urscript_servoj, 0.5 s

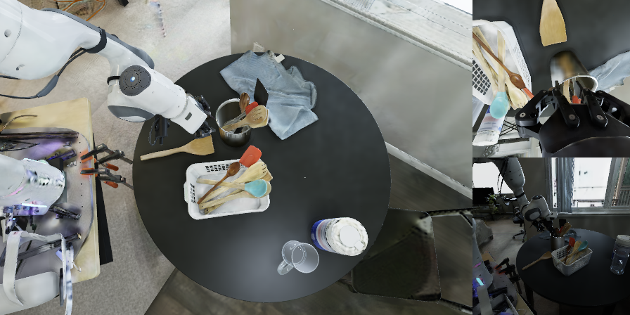R joints 12 23 -1 -136 28 183 -3, 590 68 203, 39 4 -92, 19 97 13, 37. Camera 593 -284 938, 7 28 -96, 97 -23 0
servoj([0.2126, 0.3936, -0.0126, -2.3729, 0.4912, 3.1920, -0.0532])
rq_move(149)

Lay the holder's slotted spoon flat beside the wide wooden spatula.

servoj([0.2241, 0.4763, 0.0053, -2.2776, 0.5268, 3.3694, -0.0142])
rq_move(150)
